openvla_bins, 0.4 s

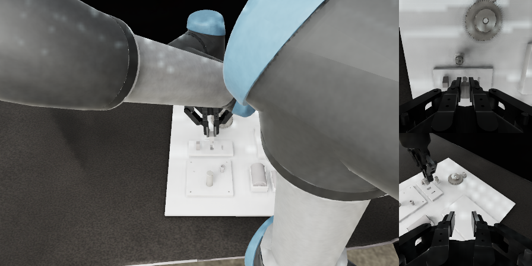R 268 -44 796, -52 11 85, 70 -52 49, 26. L 30 -10 914, 6 74 67, 100 -4 -4, 12. Camera 717, 0 -70 -72

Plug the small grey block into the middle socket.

128 128 128 128 128 128 79 141 112 147 139 123 134 0
